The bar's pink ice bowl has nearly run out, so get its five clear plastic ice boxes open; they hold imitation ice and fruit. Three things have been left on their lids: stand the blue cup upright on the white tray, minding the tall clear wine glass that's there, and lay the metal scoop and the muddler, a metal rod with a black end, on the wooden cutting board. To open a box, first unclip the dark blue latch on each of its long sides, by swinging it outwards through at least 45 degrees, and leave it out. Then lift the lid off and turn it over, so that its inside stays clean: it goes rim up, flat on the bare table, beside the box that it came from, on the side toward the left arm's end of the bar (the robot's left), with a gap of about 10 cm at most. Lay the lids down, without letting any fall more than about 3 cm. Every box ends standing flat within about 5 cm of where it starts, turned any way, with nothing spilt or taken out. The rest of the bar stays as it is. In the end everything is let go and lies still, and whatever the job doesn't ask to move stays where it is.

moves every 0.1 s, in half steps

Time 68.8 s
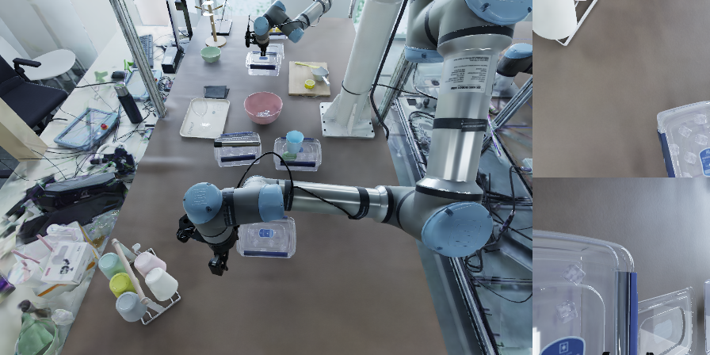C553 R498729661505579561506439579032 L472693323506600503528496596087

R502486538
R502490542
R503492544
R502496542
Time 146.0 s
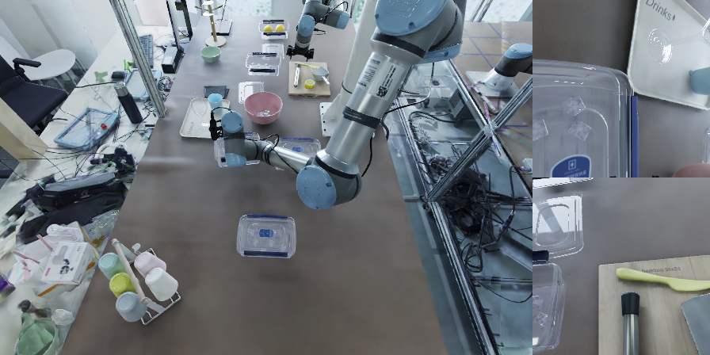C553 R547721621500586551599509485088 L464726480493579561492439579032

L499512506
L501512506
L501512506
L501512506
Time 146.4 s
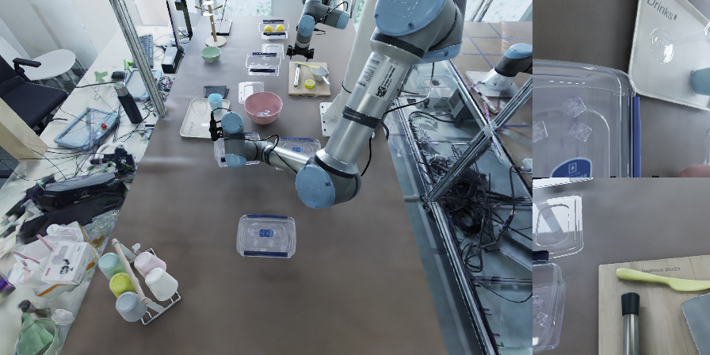C553 R547721621500586551599509485088 L464727480493579561492439579032

L499510506
L499510506
L499510506
L501510506
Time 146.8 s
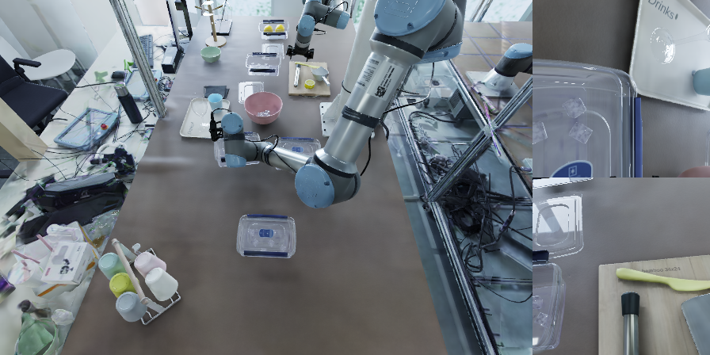C553 R547721621500586551599509485088 L463728480493579561492439579032

L500510504
L500510504
L500510504
L500510504
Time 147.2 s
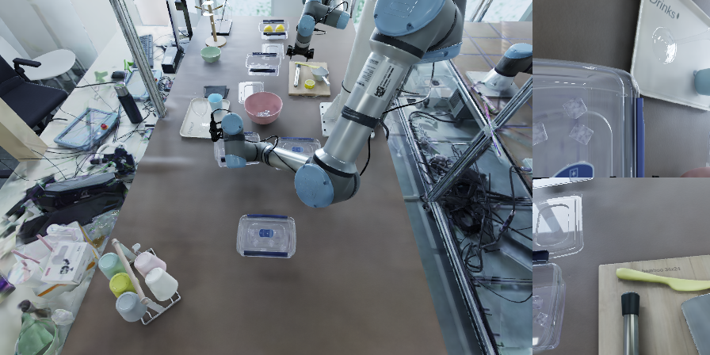C553 R547721621500586551599509485088 L463729481493579561492439579032

L500510504
L502510504
L502508504
L502506502
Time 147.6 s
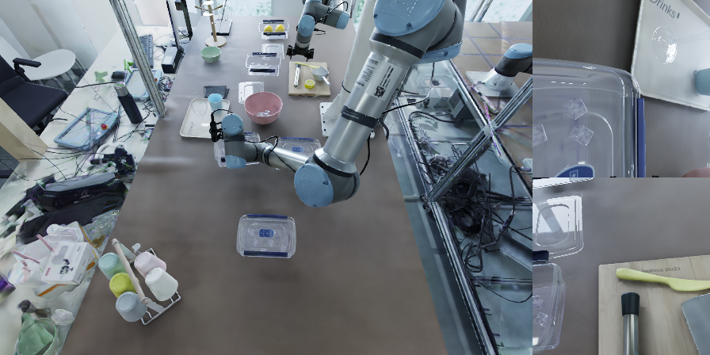C553 R547721621500586551599509485088 L463730481493579561492438578032

L502506502
L502506502
L502506502
L502506502
L502506502
L502506502
L502506502
L502506502
L502506502
L502506502
L502506502
L502498502
L502492502
L501488512
L500484520
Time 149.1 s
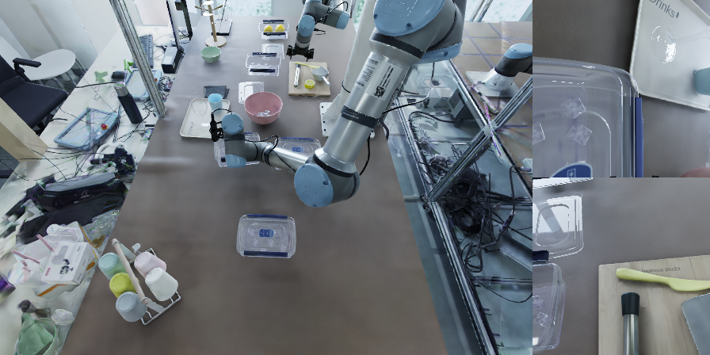C553 R547721621500586551599509485088 L464729481493579561492439579032

L497486528
L496490537
L495492543
L495496547
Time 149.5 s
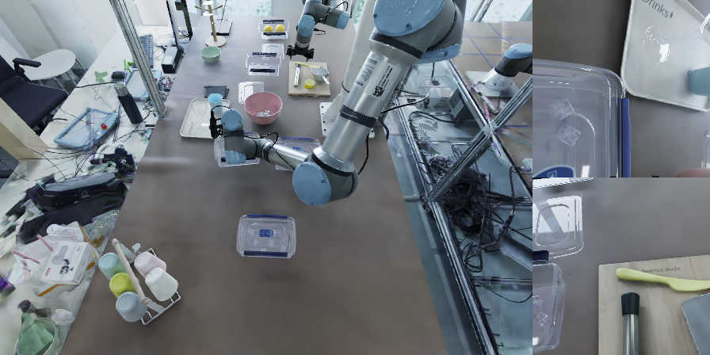C553 R547721621500586551599509485088 L463728485493579561492439579032

L497500545
L496506541
L498510534
L499516528
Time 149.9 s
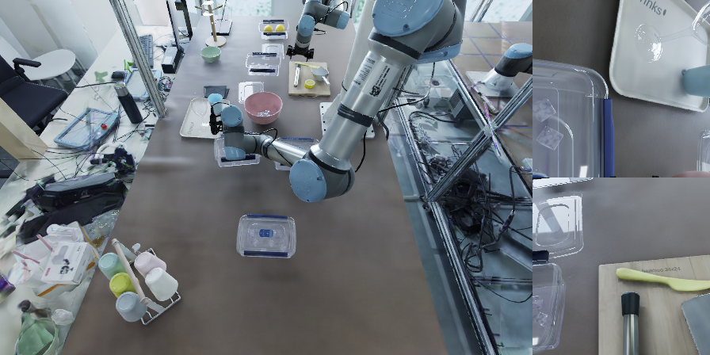C553 R547721621500586551599509485088 L463728489493579561492439578032

L499516526
L499516526
L499516526
L499514528
